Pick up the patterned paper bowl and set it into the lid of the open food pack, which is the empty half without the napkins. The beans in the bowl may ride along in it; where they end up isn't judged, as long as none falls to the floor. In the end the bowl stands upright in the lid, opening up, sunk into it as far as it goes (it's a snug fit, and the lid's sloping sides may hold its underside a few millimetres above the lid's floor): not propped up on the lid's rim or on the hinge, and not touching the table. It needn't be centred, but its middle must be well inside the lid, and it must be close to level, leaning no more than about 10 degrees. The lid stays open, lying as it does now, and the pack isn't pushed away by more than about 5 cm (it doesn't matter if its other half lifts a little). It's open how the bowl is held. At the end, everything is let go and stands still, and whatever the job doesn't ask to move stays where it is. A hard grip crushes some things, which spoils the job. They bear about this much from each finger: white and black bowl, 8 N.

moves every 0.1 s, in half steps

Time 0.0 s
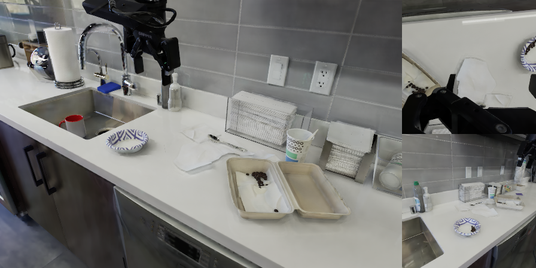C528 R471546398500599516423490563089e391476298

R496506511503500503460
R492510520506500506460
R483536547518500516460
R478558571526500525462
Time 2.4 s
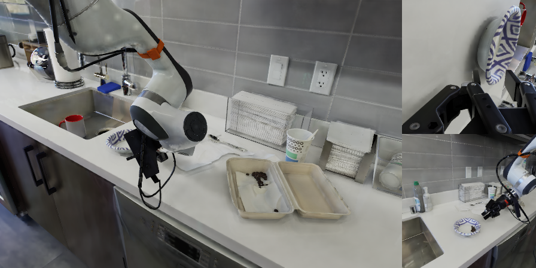C528 R453613441451555568455418534037e422490346

hold
hold
hold
hold
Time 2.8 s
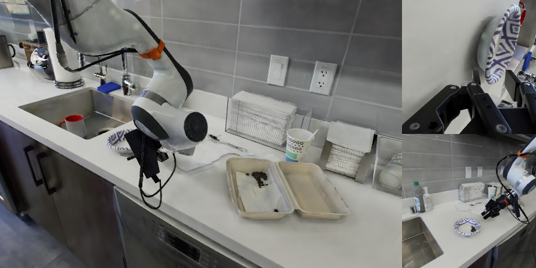C528 R454613441451554568455417533037e422490347

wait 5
R496502505
R493506508
R487514521
R480522529
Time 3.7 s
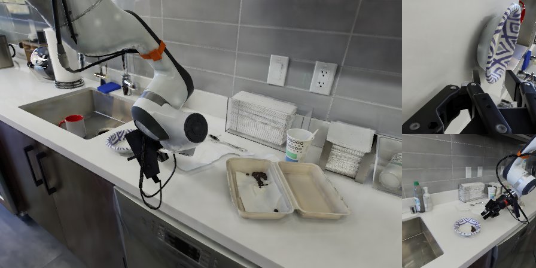C528 R453613442451554569455417533037e422491347

R476528536
R473532538
R475534540
R477536539
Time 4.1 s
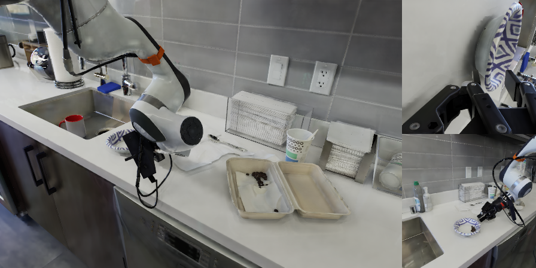C528 R450616447450552569456416532037e422493350

R480536536
R484534533495502496500
R487530527495502494488
R488528524495502494488
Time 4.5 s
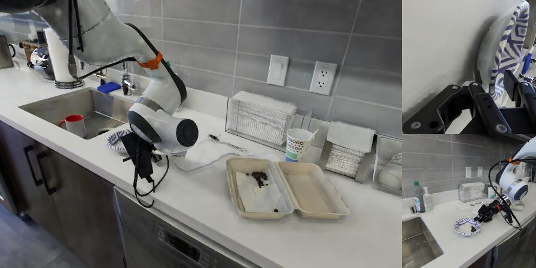C528 R447620451449552569457416532029e423495354

R492524518497502495491
R493522515497502495500
R499518510497502495500
R500518506495502494500
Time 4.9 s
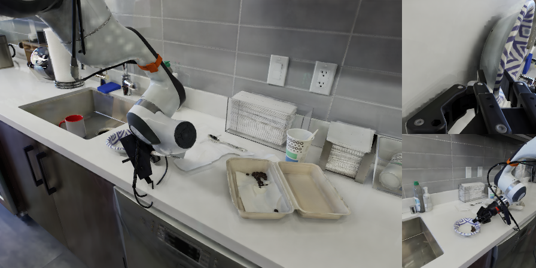C528 R446622453449552569457416532025e423497355

R501514504495502494489
R501512504495502494489
R499510504495502494492
R499508504495502494500
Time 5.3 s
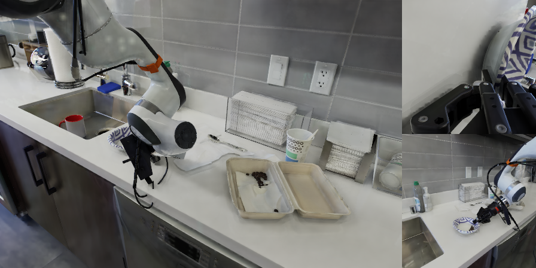C528 R446622453450552569456416532014e423497356

R499508504495502496500
R499508504
R497508503
R497506501
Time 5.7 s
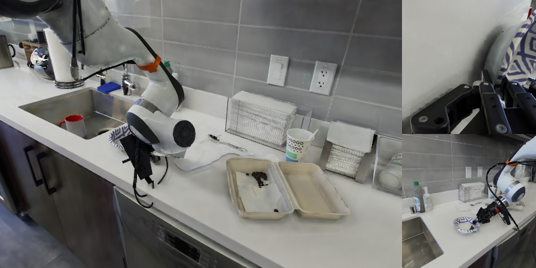C528 R446623453451554568455417533014e423497356

hold
hold
R497500501
R495500503
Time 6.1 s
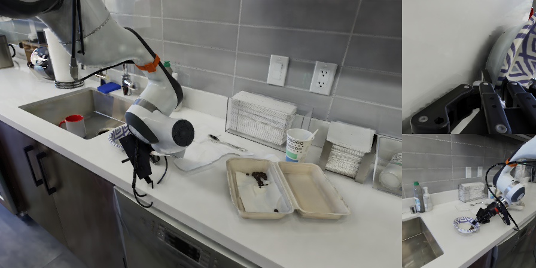C528 R446623454451555568455417534014e422497356

R494498505
R492494504
R492484504
R494474505
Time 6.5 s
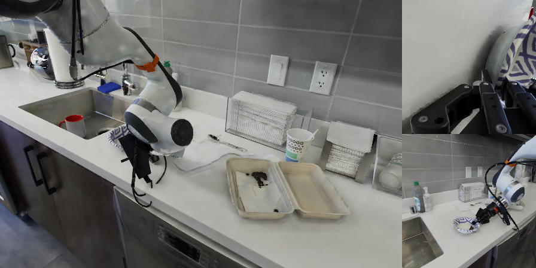C528 R445623454451555568455417534014e422497356

R495454503
R497436501
R497422497
R495418490
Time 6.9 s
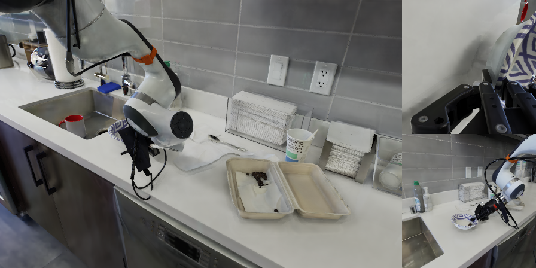C528 R446617457452554569456417534014e421495354

R492428485
R490440478
R489460476
R487478475
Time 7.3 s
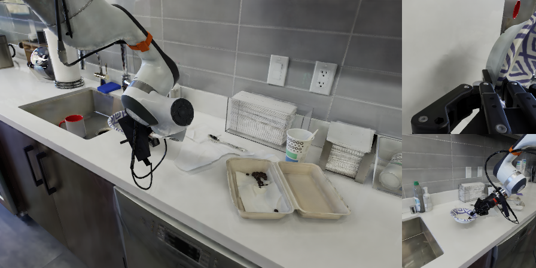C528 R446609457452553570456417534014e419491350

R489488476
R489494476
R490492478
R490492478
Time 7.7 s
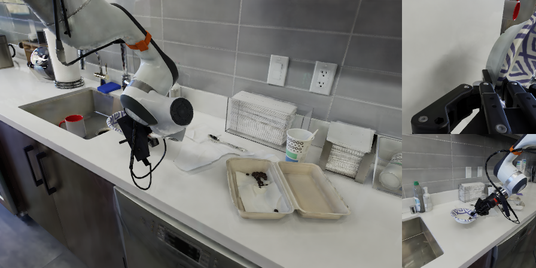C528 R445609456452554569456417534014e418491350

R493490483
R495490488
R498494493
R499498497
